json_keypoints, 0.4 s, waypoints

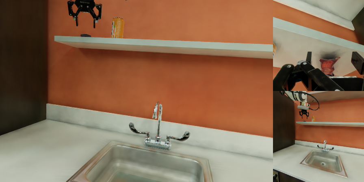R 675 112 560, 47 22 -86, -41 91 1, 69. Camera -79 -378 402, 95 28 -15, 30 -95 7
{"arm": {"points": [619.0, 85.7, 663.0, 693.4, 71.0, 559.8, 656.7, 152.6, 560.5]}}

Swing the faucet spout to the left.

{"arm": {"points": [570.3, 40.7, 620.2, 641.7, 29.8, 518.1, 616.9, 95.1, 517.8]}}
